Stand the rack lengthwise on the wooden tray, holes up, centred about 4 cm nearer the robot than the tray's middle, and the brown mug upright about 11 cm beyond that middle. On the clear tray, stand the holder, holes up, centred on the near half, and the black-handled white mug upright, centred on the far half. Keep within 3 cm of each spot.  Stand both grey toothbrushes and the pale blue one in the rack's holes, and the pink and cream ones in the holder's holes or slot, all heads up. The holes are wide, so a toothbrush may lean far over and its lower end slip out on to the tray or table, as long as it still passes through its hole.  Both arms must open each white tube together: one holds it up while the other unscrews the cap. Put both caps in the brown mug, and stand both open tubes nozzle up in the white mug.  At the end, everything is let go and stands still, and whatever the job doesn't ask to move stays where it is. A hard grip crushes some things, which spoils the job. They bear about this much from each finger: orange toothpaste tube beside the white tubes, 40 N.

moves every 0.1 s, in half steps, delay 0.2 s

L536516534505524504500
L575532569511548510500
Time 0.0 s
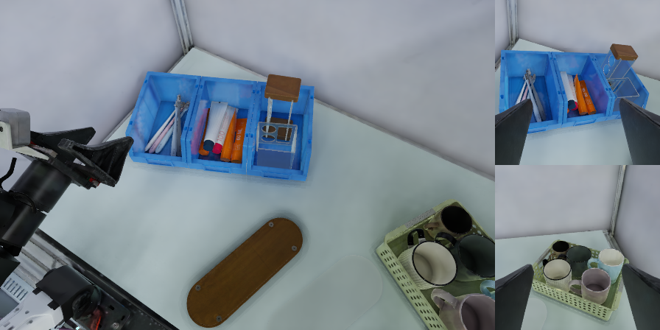C563 R572602226563484576577499437085 L442610323539499592589474462085

L610544600517568513500
L637542603524586516500
L647512588537598511500
L643482578547600505500
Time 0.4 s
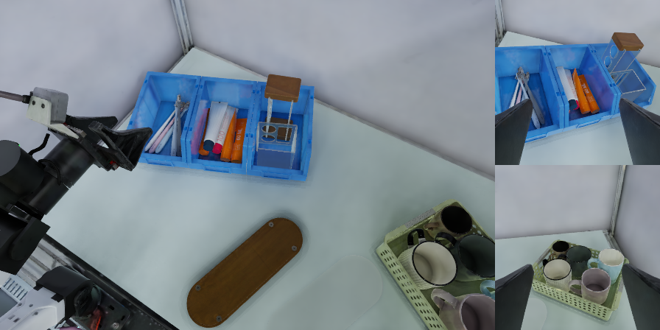C563 R572602226563484576577499437085 L449621336550508586585476452085

L635452581556598500500
L631436585563598498500
L629450585560598500500
L621476580553596504500
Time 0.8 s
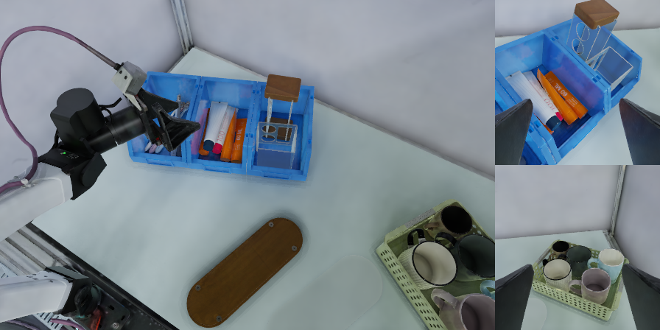C563 R572602226563484576577499437085 L471635354582511556557479421085

L616494576545594506500
L614508572540594509500
L601532550527582510500
L593552524513572511500
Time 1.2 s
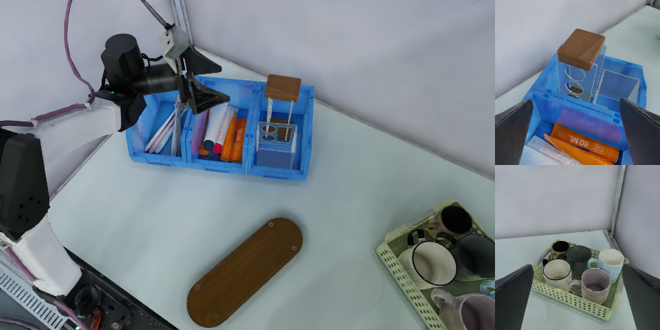C563 R572602226563484576577499437085 L490634374598504519519499402085

L569576487495552512500
L553584471485536511500
L538588462480522509500
L535580468481514507500
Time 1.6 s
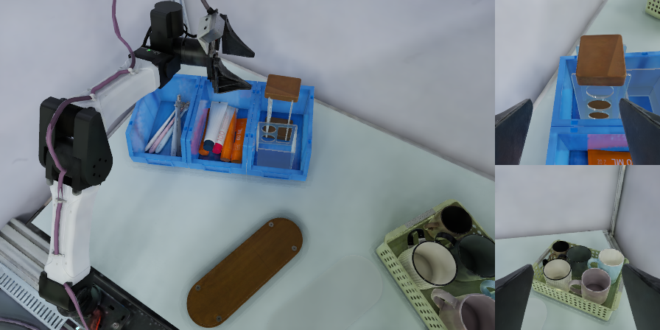C563 R572602226563484576577499437085 L504642384599509491490509401085

L526544478489512502500
L519516482495510499500
L512496486499508498500
L509484488501506497500
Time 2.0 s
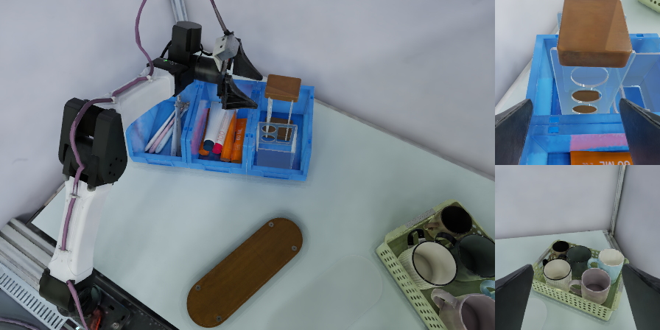C563 R572602226563484576577499437085 L508655381598512485485499401085

L509482488502506496500
L509482488501506497500
L507482489502506496500
L506484490502506496500
L503486494501506497500
L501486497
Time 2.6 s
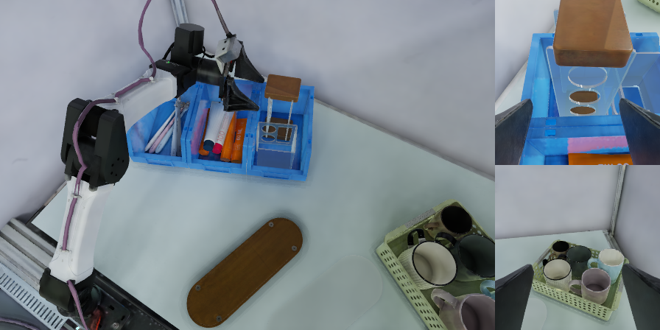C563 R572602226563484576577499437085 L509656380598512484484498401085

L499490498
L498504497
L498512497
L497512499
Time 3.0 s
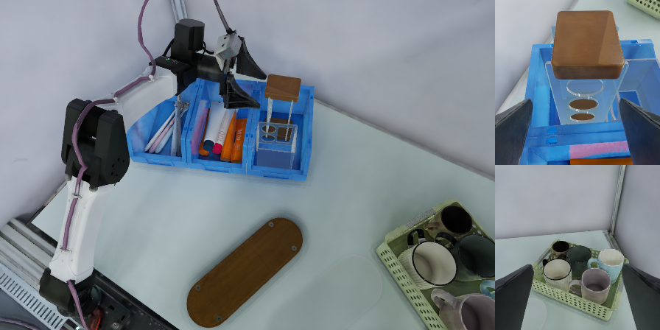C563 R572602226563484576577499437085 L510653380598510482482500402085

L497510499
L498510501
L498508501
L498508501
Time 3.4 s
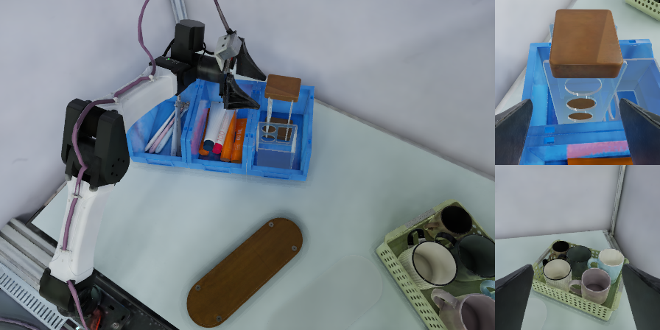C563 R572602226563484576577499437085 L510653379598511481481499402085

L498508501
L498508501
L498508501
L500506500
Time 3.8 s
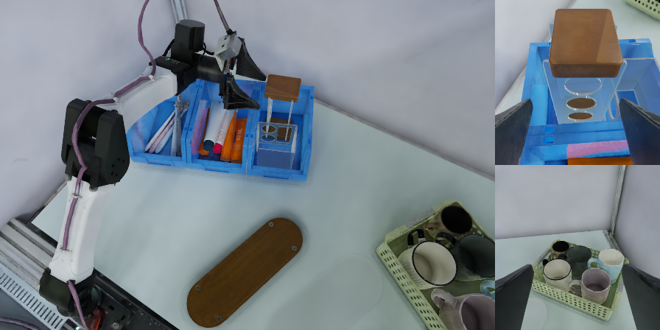C563 R572602226563484576577499437085 L510653379598511481481499402085

L498506501
L498504501
hold
hold
hold
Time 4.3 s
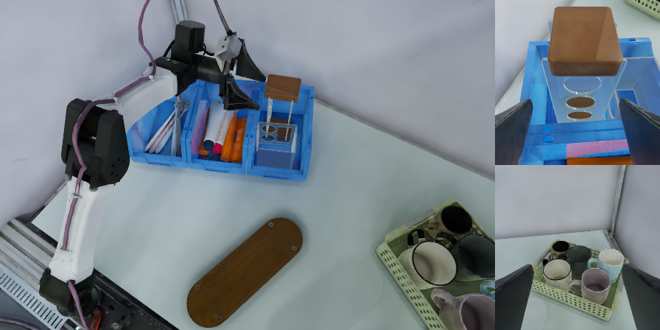C563 R572602226563484576577499437085 L510654379598511481481498402085

L507500496
L516500491500502500500
L524498486
L533492485
L539494487
L541496490
L539498496
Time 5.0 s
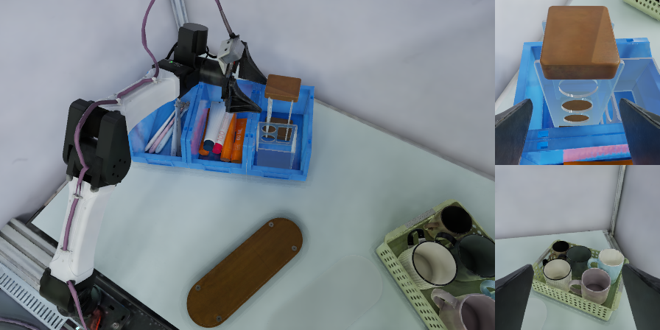C563 R572602226563484576577499437085 L512655377597511480480498402085

L537504499
L538504501
L540502502
L544498500
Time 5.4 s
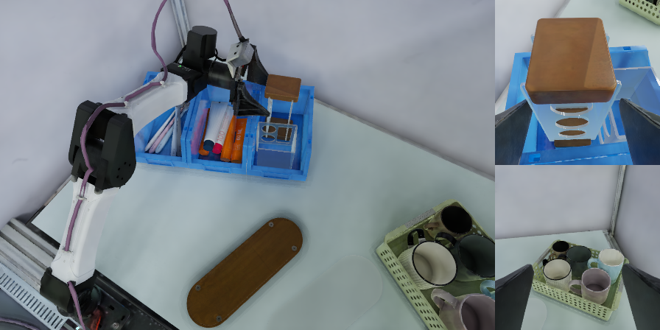C563 R572602226563484576577499437085 L516655375597511478478498402085

L546494499
L536488502503496498500
L525482506505496497500
L516478511505496497500
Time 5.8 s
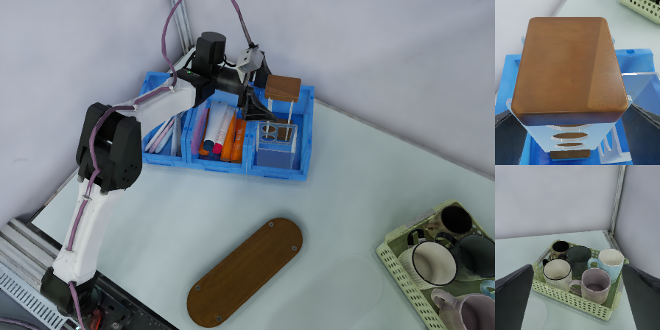C563 R572602226563484576577499437085 L521658373597512478478496402085

L513476513505494497500
L513476513506494499500
L512476512506494499500
L511478510506496499500
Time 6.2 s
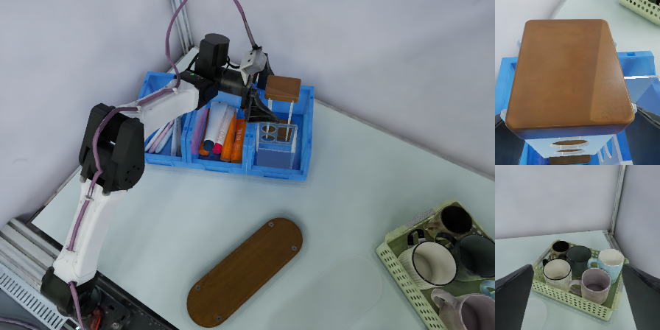C563 R572602226563484576577499437085 L522659373597511478478496402085

L508486505
L504494500
hold
hold
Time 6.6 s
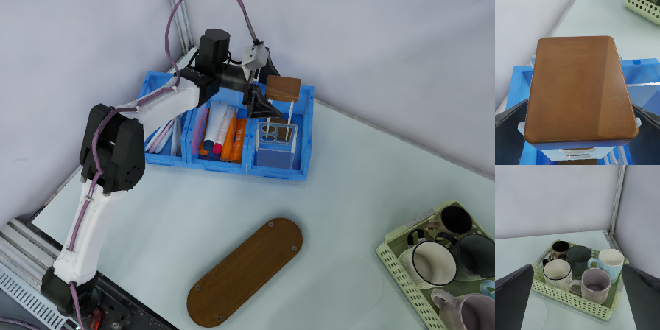C563 R572602226563484576577499437085 L524656374597511480480499402085

hold
hold
hold
hold
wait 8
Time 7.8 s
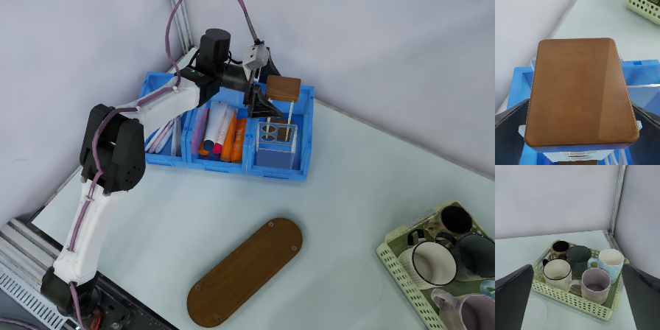C563 R572602226563484576577499437085 L524656374597511481481499402085

hold
L500498500499500498460
L500498500499500498460
L500496500502500499460
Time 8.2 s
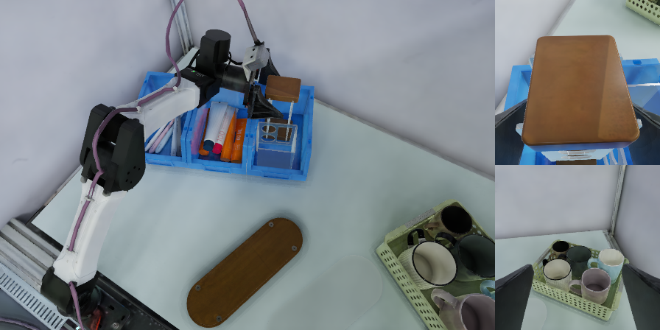C563 R572602226563484576577499437085 L524656374597512480480498402080

L500496500500500500460
L500496500500500500460
L500496500500500500460
R509536543481494511460 L501456502500496500490
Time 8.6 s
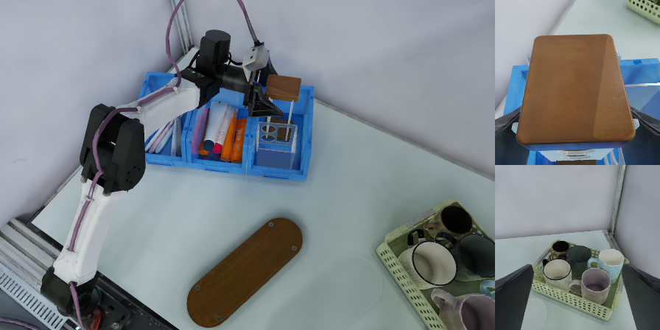C563 R572602226563484576577499437085 L524656374597511481481499402073

R519570584461486521460 L503416501500494500490
R526602624444480531460 L505376501500490500490
R519614639441472537483 L507338500502486499490
R506604640446466539488 L511304498509486495490
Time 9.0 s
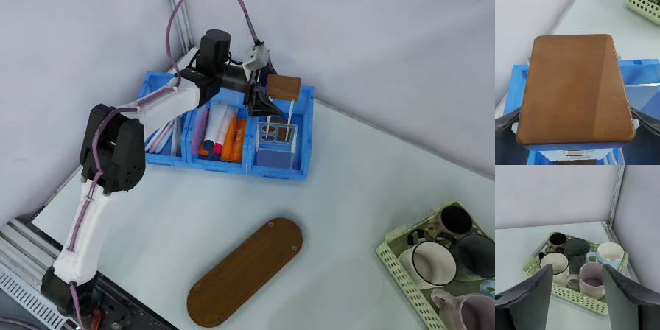C563 R576608232564497577577495436045 L524656374597512481482496402073

R504586632452468537500 L510278497516486491490
R509574629456472535500 L503276466518490494490
R514574626456474535500 L496288438513494499490
R515580624454476536500 L483328396505494513490
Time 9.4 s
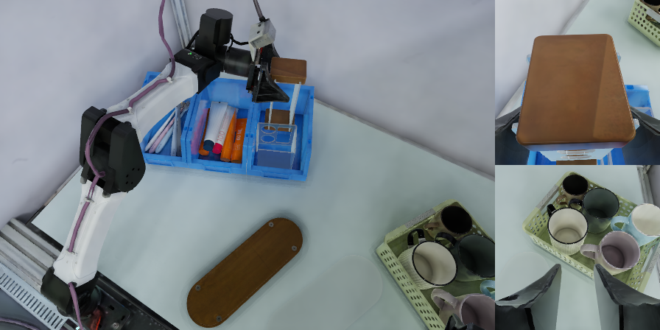C563 R581630255550539577586490449031 L526641376598515487488492401073

R515578621451476536500 L477358370503496521490
R511580593457480530500 L464416352499488538490
R503582561461484525500 L454466346497482550490
R494582517467490519500 L447514350494476564490
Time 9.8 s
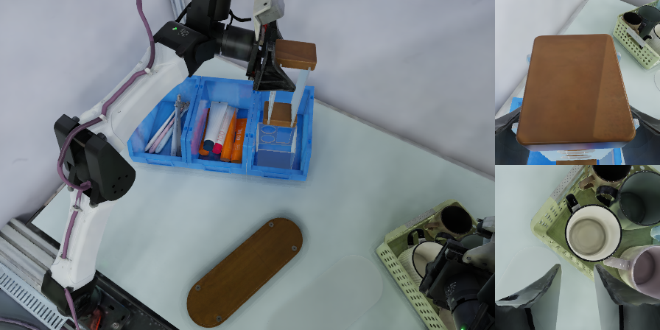C563 R585646277532567566592495460031 L525621363597522489491488401073

R493574504472492516500 L446540360493472571490
R495542499484494509500 L442556369492470574490
R496514500494496506500 L437562372491468575490
R498490501 L433562375489464576490
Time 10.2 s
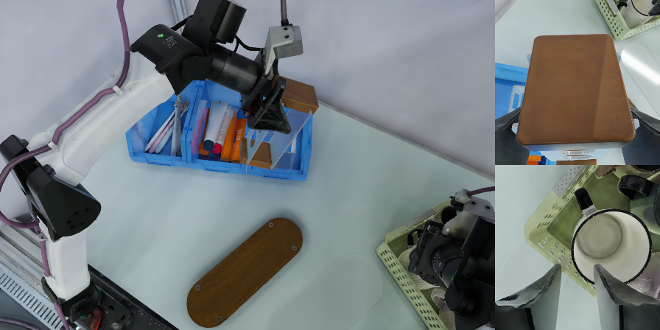C563 R585661282522582553593498465031 L520624337586551492504480402073

R500480504 L435556378490462573490
R500480504 L438560383491460572490
R500480504 L438566386491458572490
R499482503 L441576391491456572490
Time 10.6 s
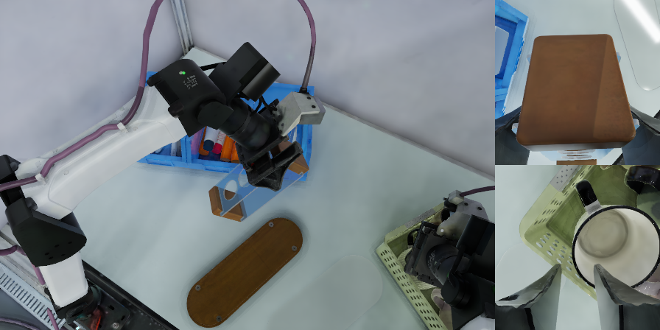C563 R585664282520584551594499465031 L513637314559581495523477405073

R501486502 L444584396490456573490
R500488500 L449596402489456572490
R502490499 L453612407487458573490
R500490500 L458614432491464563490
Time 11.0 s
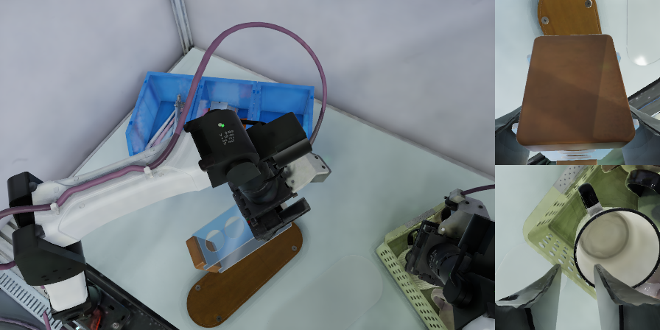C563 R585663282519583552594500466031 L507648294529596496543483412073

R500492500 L465600453493470551490
R500492500 L475584482497478534490
R500494500 L484574496499482526490
L490550503502490515490
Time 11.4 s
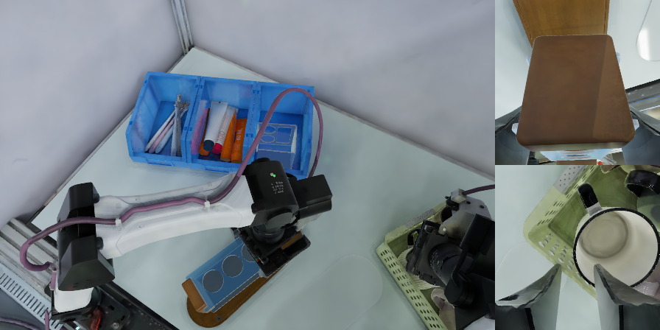C563 R585662282519583552594500466031 L502666282501600491559493420073

L496530505503494510490
L496512505503498505490
L496502505
L493502504
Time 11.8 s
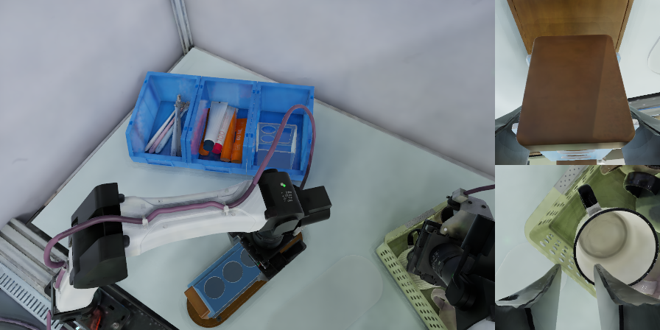C563 R585662282519583553594500466031 L501673281495599491564496423073

L492502502
L492502502
L492502502
L493500500
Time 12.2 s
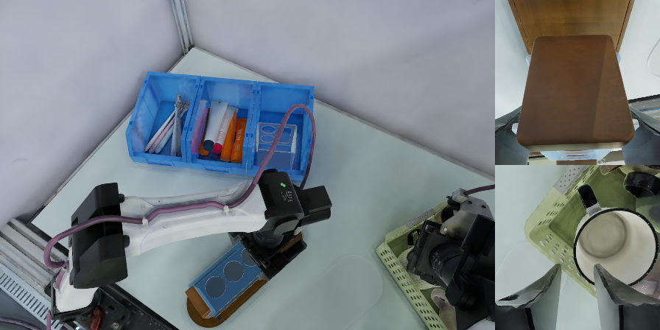C563 R585662282519583553594500466031 L501673282495600492564497423073

L495498499
L497496499
L499496498
L500496500
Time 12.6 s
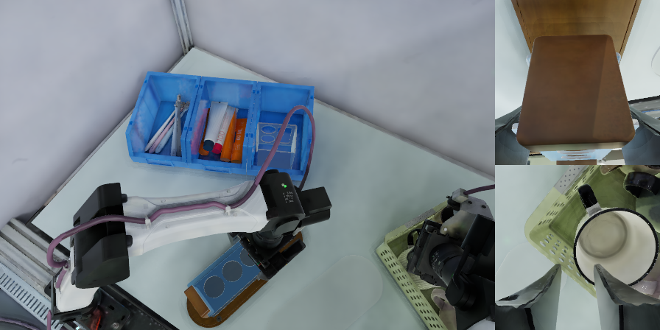C563 R585662282519583553594500466031 L500674282492599492564498423073

L503496501
L503496501
R499514505 L502510499
R497526511 L501522497
R498544517 L499532498
R503560521 L498540497
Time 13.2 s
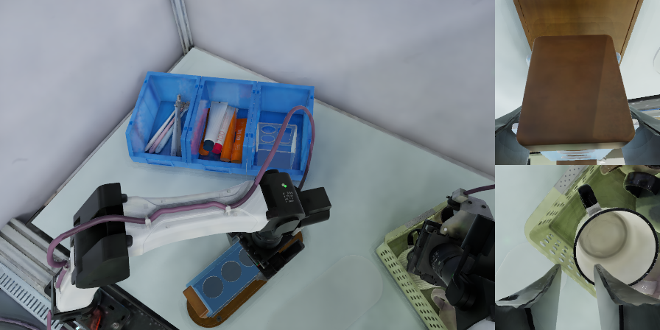C563 R585662282519583553594499466031 L500674282492599491564499423073

R505574520 L499540498
R504580519 L503536498
R503570517 L504528500
R501558518 L502522499
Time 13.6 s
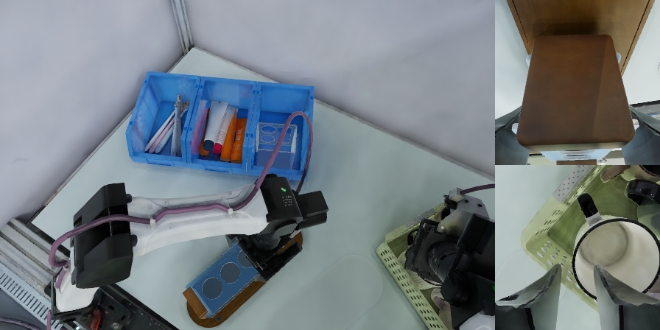C563 R586666284520582553594499466031 L499678281491599491564499423073

R498544513 L502518499
R498536508 L499516498
R495532503 L499516498
R494532501 L499516498
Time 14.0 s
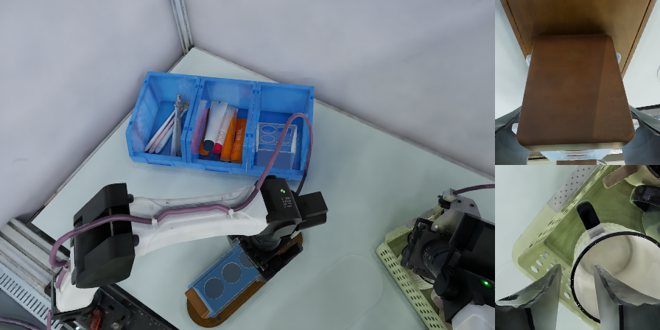C563 R587670286520582554594499466031 L500679282493599492564498423073

R493534500 L499514498
R493534500 L500512500
R493530500 L499512498
R496520500 L499512498
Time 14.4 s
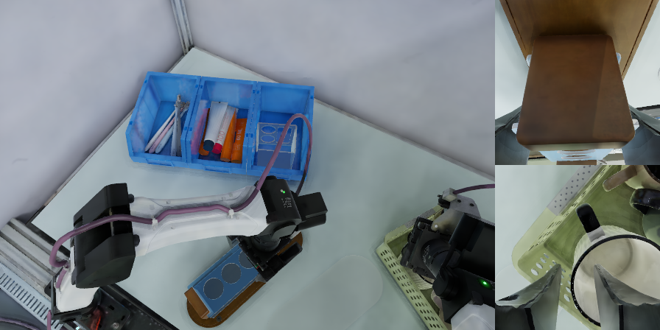C563 R587671286520582554594499466031 L500679282492599492564498423073

R498506501 L499512498
L499512498
L499512498
L499512498
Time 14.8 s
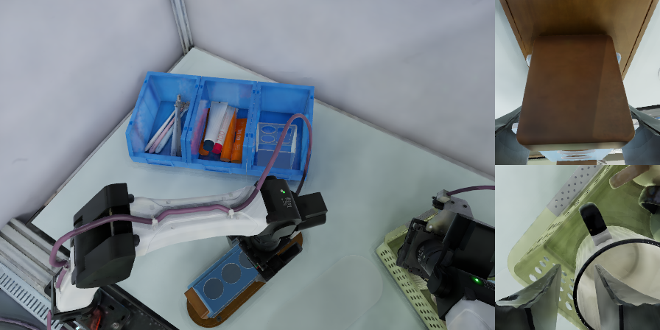C563 R586674287519582553594500466031 L500679282492599492564498423073

R500502496 L499512498
L499512498
L499512498
L499512498
L499512498
L499512498
L499512498
L499512498
L499512498
L499512498
L499512498
L499512498
R498500497497498499469 L499512498501500502514
R498502497497498499469 L499512498501500502513
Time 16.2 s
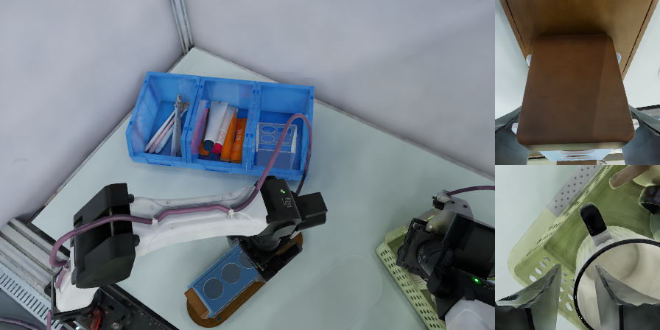C563 R586674287520582553594500466031 L500679282492599492564498423073

R500498500499498498481 L499512498501500502513
R501498502499500498493 L502508499
R501496502499500498493 L503506501
R501498502499500498493 L503504501
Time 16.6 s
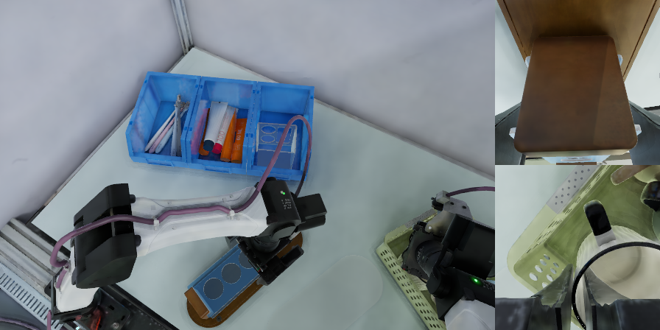C563 R586675286519583553594500466008 L499680281492599491564499423085

hold
R501454502 L504474502502500492500
R502410503 L506448503504500484500
R504366507 L509420504506500475500
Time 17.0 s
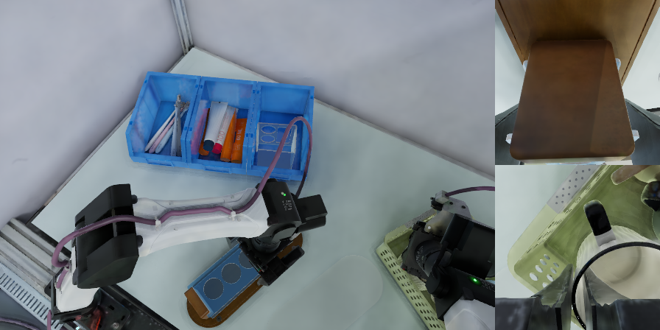C563 R586675286519583552594500466008 L500681281492599492564498423085

R509332516510500497493 L512392505510500466500
R506322515514500496493 L513360511513500455500
R500322507516498495493 L509344516515502450500
R475338489514494496493 L506362557516514449500
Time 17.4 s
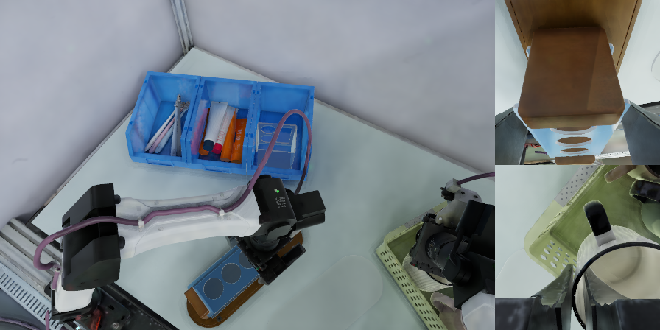C563 R586662286518586547594500466008 L501674281500600494564495423085

R454354476514488496493 L504384597518526452500
R413386454514478496493 L505408639522538455500
R382406442516470495493 L512416667524546451500
R371448446519468496493 L523412670529554446500
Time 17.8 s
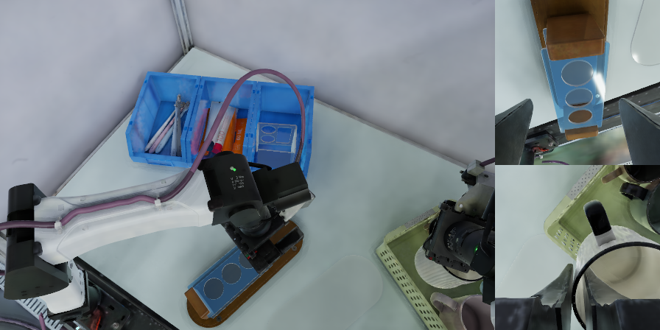C563 R581645283515587547595500469008 L500656291521598500558488419085

R373488454519470496493 L530408666531560442500
R392544482519478496493 L536416664532562444500
R408576513521484497493 L541432664533562446500
R436580537527494495493 L543454665532560449500
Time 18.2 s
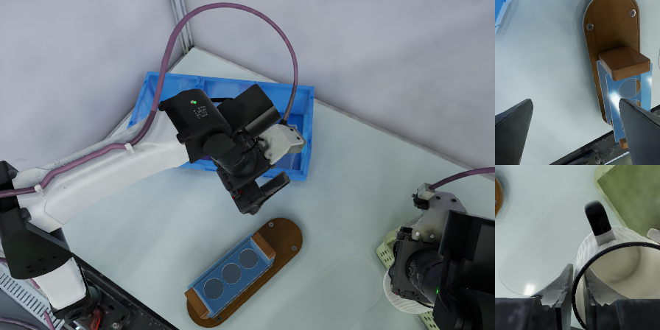C563 R561644271508588547599500485008 L500647314539592504542487410085

R460566554533500497493 L544464662534558447500
R489542564539506496493 L551468662537554444460
R504530570542508496493 L557470664539552440460
R512504567539508496493 L557482645535546445462
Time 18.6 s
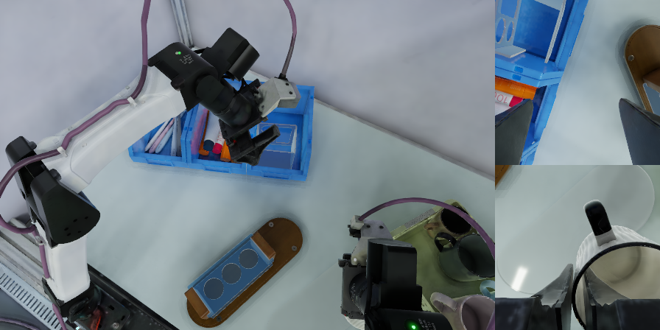C563 R547665266502591541600500494008 L504645339556582504520491402079

R513482562535508496493 L555492625532542451489
R511466558530508496493 L547512577519532466493
R511466554527506498493 L540522541512524477500
R508468546524506497493 L532532516504518486500
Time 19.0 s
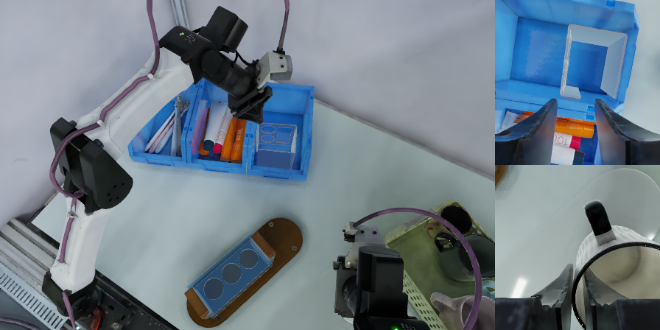C563 R547671268504588547600500493008 L510651362571570501503499400036

R507470544522504498493 L530534512502514487500
R508470542522504498493 L528518512503510489500
R507474535518504499493 L522496510506510487500
R505478527513502499493 L520472507508508486500
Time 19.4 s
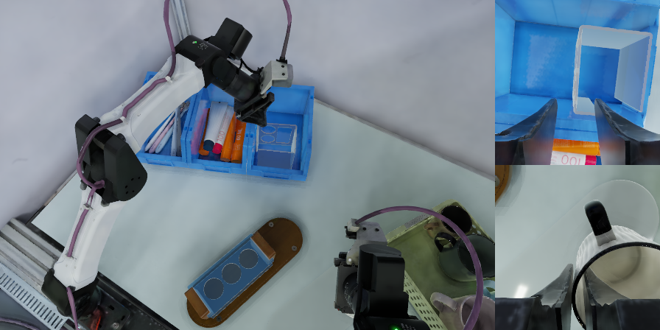C563 R547670270505586550600499491008 L512662365571570496499496400036

R503482517511502498493 L520458507511508484500
R502484511506500499493 L520456507511508484500
R502486508 L520458507511508484500
R500488504 L516460504508508486500
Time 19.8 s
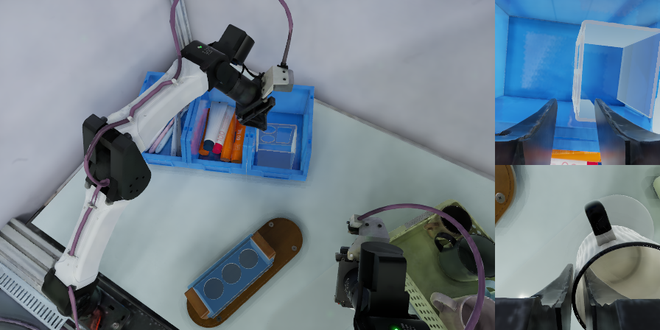C563 R548669273506584555600499490008 L513665365571570495499495400036

R499492503 L514464504507506489500
R499496498 L508470502507504491500
R500498496 L502490499
R500498496 L496500498
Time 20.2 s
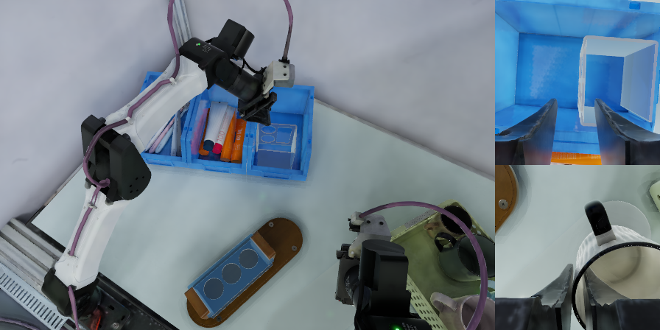C563 R548667275506583556599499490008 L515661366575566496495499400036

R500498496 L495500496
L494502497
R500500496 L495500496
R500502496 L496494498
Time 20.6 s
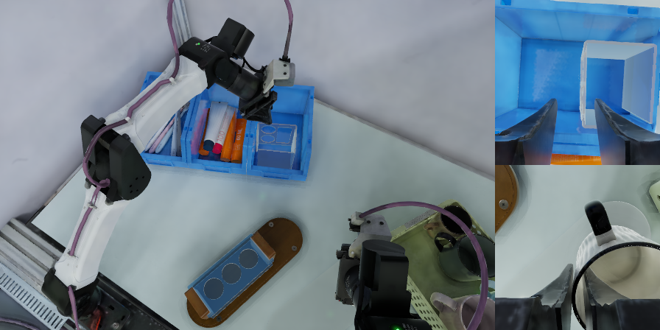C563 R548667275506582556599499490008 L516660366576565495494499400036

R500504496 L498488501
R500504496 L499486503
R500504496 L499490503
R500504496 L499494503
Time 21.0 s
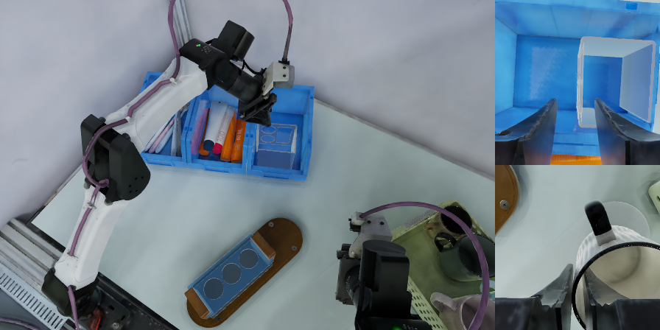C563 R548667275506582557599499490008 L515661365575566495494498400036

R499502498
hold
hold
L499504503
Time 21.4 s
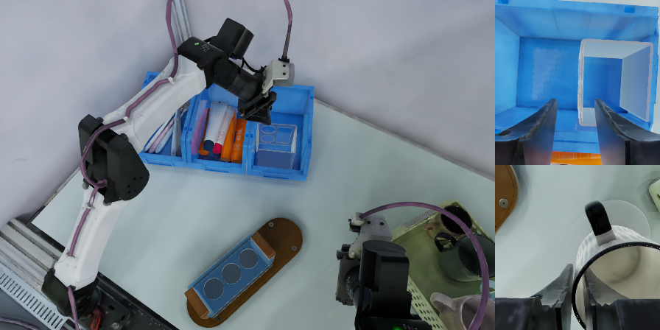C563 R548667274506583556599499490008 L515660365576565495494499400036

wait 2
R503514501 L510506497498502501500
R507528500 L522512490
R505540501 L532524488498504501500
R503552501 L538552485495504503500
R503554501 L541568490494502506500
R502554503 L541580499494500506500
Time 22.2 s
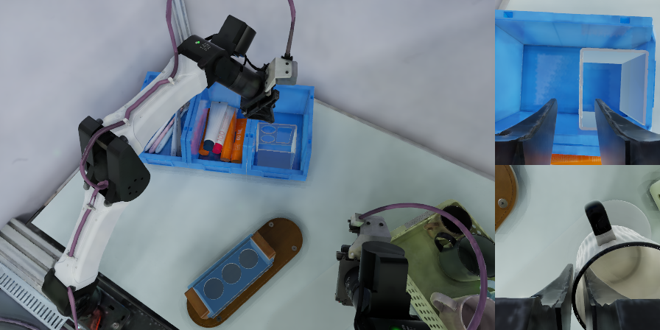C563 R548668274506582556600499490008 L518657364577564496493502400036

R503544505 L537586504494498506500
R503536505 L533584504494496506500
R502528503 L526572505496494505500
R503526501 L522570506494494506500
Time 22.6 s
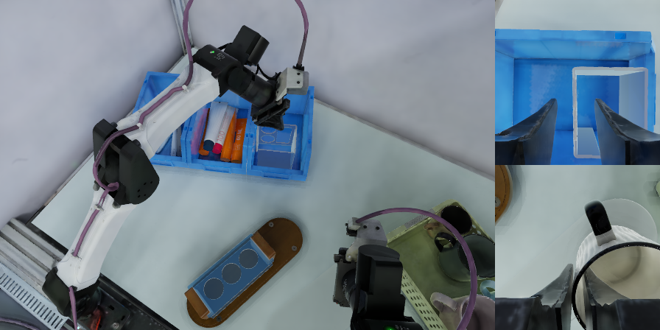C563 R548672274506582556600499490008 L524662363577564493490502401036

R502528499 L514572504492496507500
R502530496 L506570503492496510500
R502526496 L502562503492496510500
R501518497 L500552504493496509500
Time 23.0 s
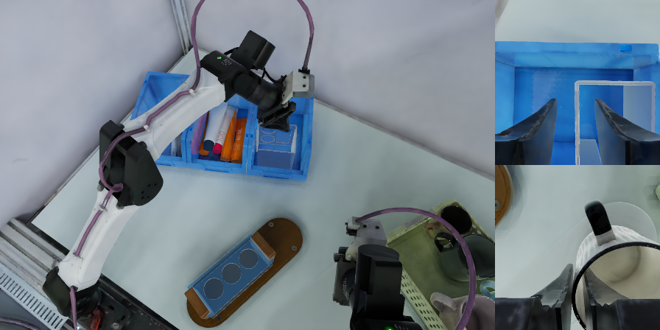C563 R548673275506582557600499490008 L527664363578563494490503401036

R501512497 L501546502494496506500
R500512496 L501544502494496506500
R499512494 L500544500494496506500
R498512492 L499542498494498506500
